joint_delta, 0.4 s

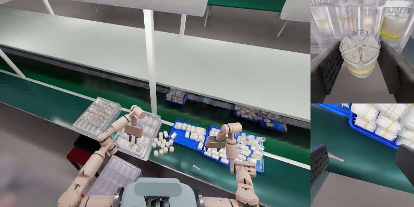R joints -54 65 89 -104 31 139 9, 417 -422 187, -1 -1 -100, -1 -100 1, 82. L joints -158 -100 154 -42 -63 110 -27, 473 213 210, -32 12 -94, -35 -94 0, 40. Camera -53 -9 1343, 63 3 -77, 2 -100 -3

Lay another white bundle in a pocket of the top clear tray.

L506504503492501496499489
